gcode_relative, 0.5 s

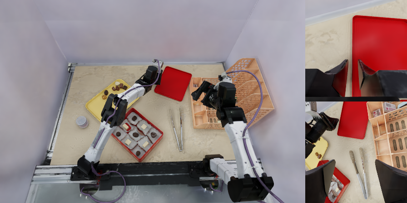R 309 -261 251, 82 11 -56, -17 -89 -42, 87. L 590 -71 52, 79 -41 -45, -42 -90 10, 23. Camera -144 10 979, 51 -3 -86, -3 -100 2

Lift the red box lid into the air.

T2 G91 G1 X3.3 Y0.8 Z-10.1 A0.0 B0.0 C0.0 S21.9
